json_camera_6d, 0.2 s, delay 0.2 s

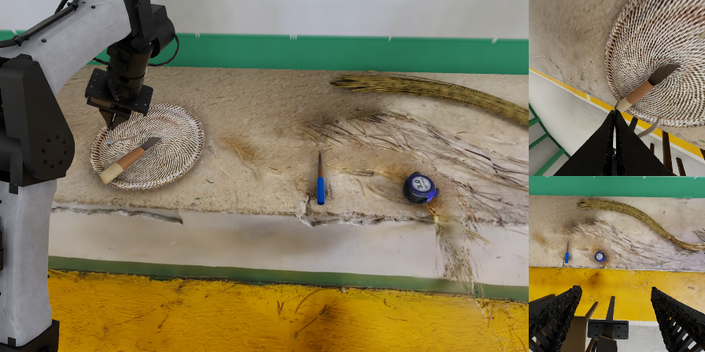R 376 -71 408, 5 11 99, 100 5 -5, 94. L -287 -100 702, -46 55 70, 89 27 38, 4. Camera 622, -3 -58 -81
{"right": {"position": [0.376, -0.071, 0.408], "rotation": [0.052, -0.993, 0.106, 0.998, 0.046, -0.050], "gripper": 0.094}, "left": {"position": [-0.287, -0.100, 0.702], "rotation": [-0.023, -0.794, 0.607, 0.886, 0.265, 0.380], "gripper": 0.004}}

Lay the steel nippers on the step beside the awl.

{"right": {"position": [0.376, -0.071, 0.408], "rotation": [0.052, -0.993, 0.106, 0.998, 0.047, -0.051], "gripper": 0.094}, "left": {"position": [-0.287, -0.102, 0.702], "rotation": [-0.026, -0.801, 0.598, 0.890, 0.254, 0.379], "gripper": 0.000}}
